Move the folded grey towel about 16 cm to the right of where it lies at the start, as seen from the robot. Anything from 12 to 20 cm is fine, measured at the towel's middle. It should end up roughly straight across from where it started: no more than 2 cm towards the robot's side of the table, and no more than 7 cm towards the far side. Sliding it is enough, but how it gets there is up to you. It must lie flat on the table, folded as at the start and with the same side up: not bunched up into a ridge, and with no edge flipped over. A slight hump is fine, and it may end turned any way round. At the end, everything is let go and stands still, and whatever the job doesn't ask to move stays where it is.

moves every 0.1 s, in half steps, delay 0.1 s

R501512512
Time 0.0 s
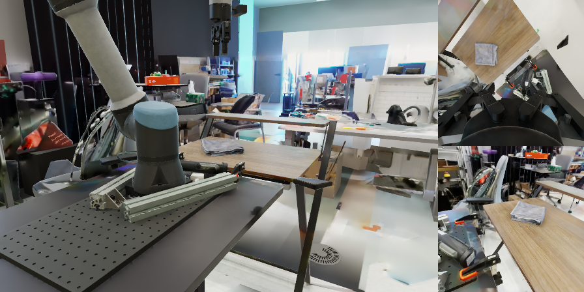C514 R501487525498600502530502405085

R502522524
R505556558500502500500
R507580583
R506600597498504500500
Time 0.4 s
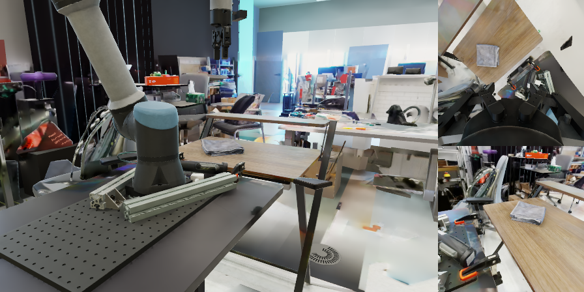C514 R502493532499600502529503404085

R506600595
R505604591498504500500
R505606591
R504610585498504500500
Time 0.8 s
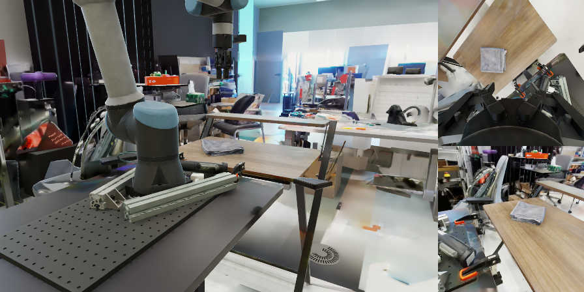C514 R503513552500600502527502404085

R505612583
R504616577498504500500
R503618575
R501624567498504500500
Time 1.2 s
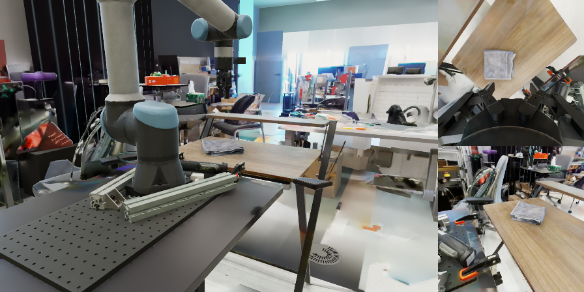C514 R505533568500600502525502403085

R502626563496504501500
R502630551
R500634545498504500500
R500618527
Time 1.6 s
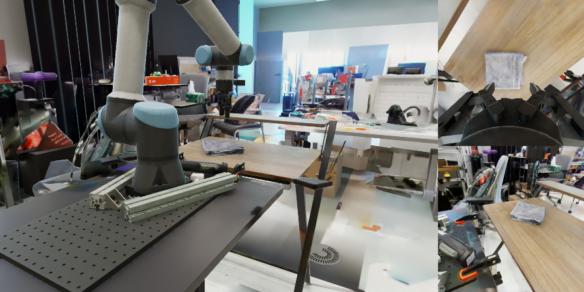C514 R506553578500600501523501403085

R497600515
R497566503
R496546499498502500500
R497522495
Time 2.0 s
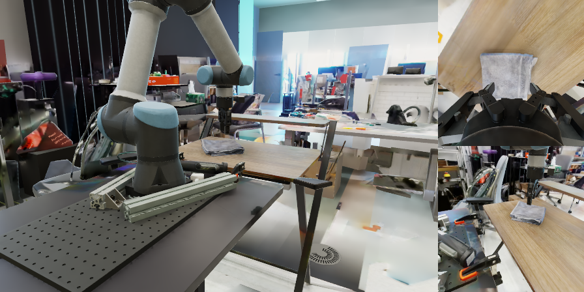C514 R506569582500600502522502402085

R495514495
R495508495
R495508495
R497506495
R497506495
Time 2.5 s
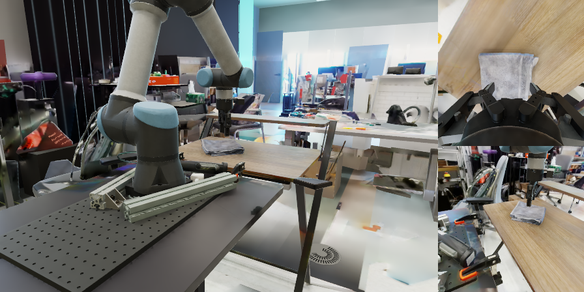C514 R506570581501600502522501402085

R497504497
R500502498
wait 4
R496504509
R492508520
R490526527
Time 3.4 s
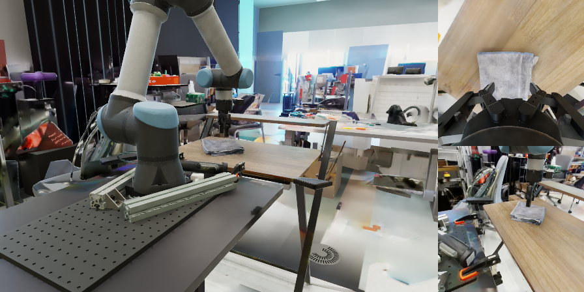C514 R505572582500600501521501402085

R492540529
R495554522
R496556517498500500500
R498550509
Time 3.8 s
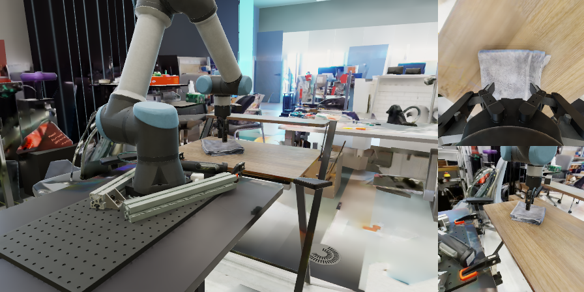C514 R504580586500600500521500402085

R499542506
R501526504
R500518502
R505508497
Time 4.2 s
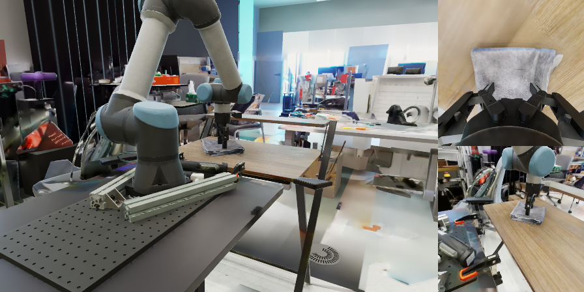C514 R504586587500600500522500402085

R511506493
R527502483
R540502478
R556502468
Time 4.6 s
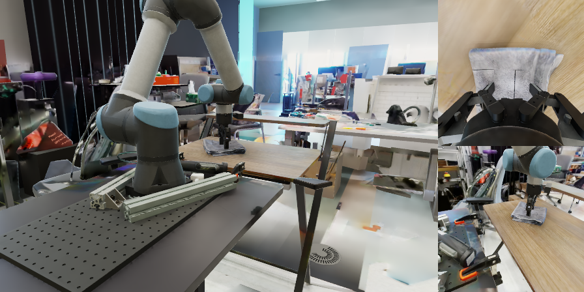C514 R508587585500600500522500402085

R562500467
R566500464
R566498466
R568498466
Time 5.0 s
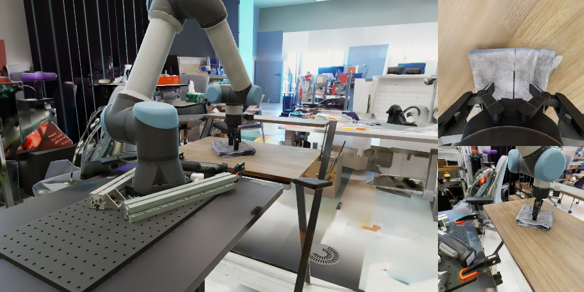C514 R519587579500600500522500402085

R568498466
R568498466
R568498466
R568498466
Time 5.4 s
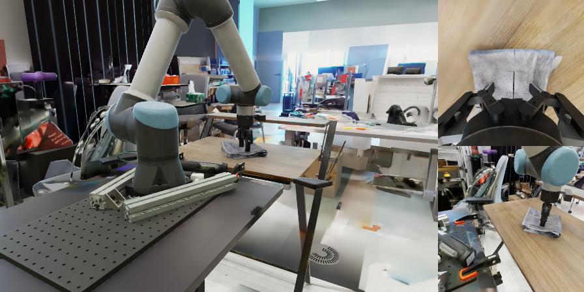C514 R531587573500600500522500402085

R568500466
R551500474
R535500482
R517500492
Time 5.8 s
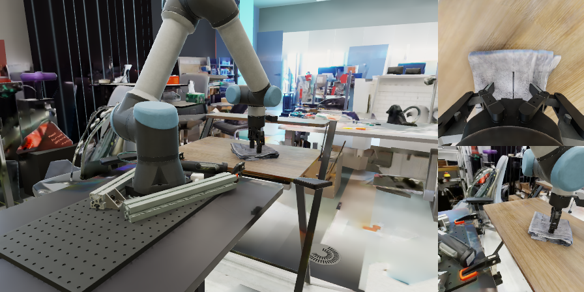C514 R540587568500600500521500402085

R509500496
hold
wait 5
R500486500
R500472500
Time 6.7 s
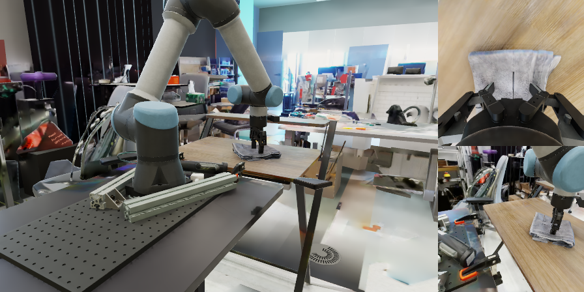C514 R542586567500600500521500402085

R500430498
R500398498501500498500
R497376495
R494378491
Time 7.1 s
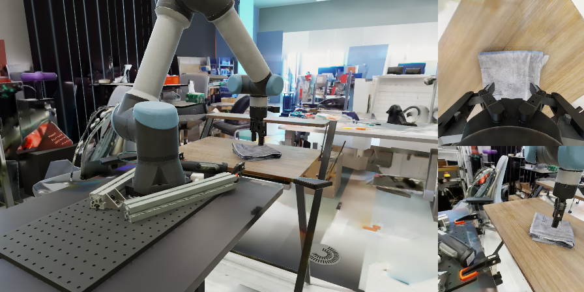C514 R541572566500600500521500402085

R488380482
R484380475
R484410477
R488438482
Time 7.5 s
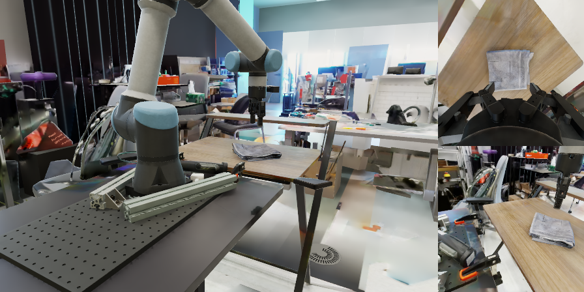C514 R538552562500600500521500402085

R494472491
R497484497
R498496500
R498496500
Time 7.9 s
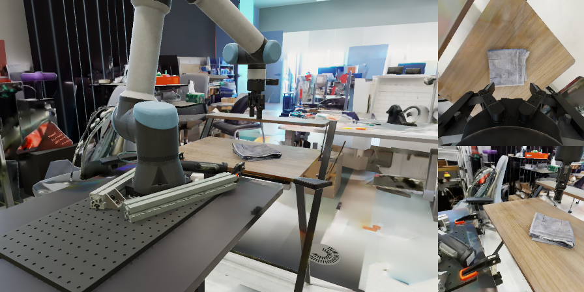C514 R538549561500600500521500402085

R498496500
R498496500
hold
hold
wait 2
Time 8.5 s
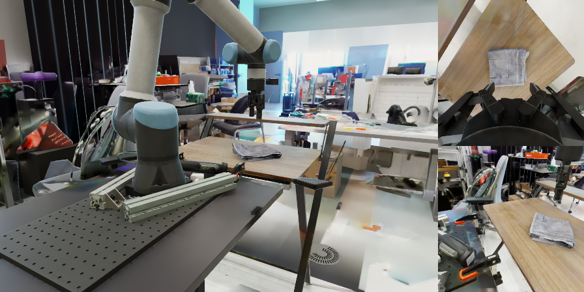C514 R538548561501600500521500402085

hold
hold
hold
hold
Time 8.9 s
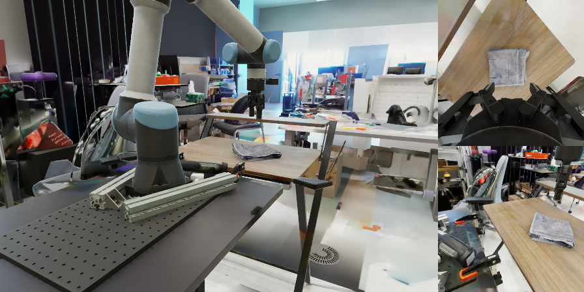C514 R538548561501600500522500402085

hold
hold
hold
hold
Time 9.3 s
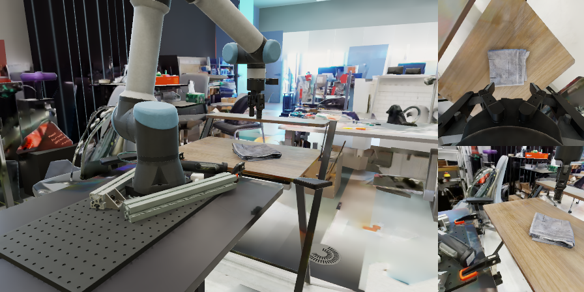C514 R537548561501600500522500402085

done
